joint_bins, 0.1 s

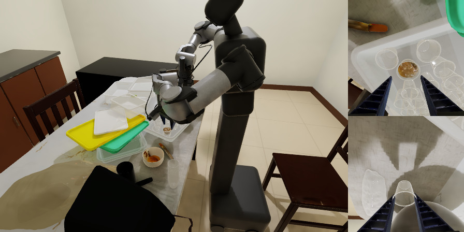R joints -64 -78 79 -131 -64 81 -111, 252 -307 65, 0 -18 -98, 100 9 -2, 40. L joints -60 44 -60 -109 67 90 -34, 306 94 55, 0 0 -100, 77 -64 0, 63. Camera 151 946 707, 12 -82 -56, -99 -14 0

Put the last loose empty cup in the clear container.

120 136 122 128 115 140 150 94 126 141 131 120 134 128 152 156
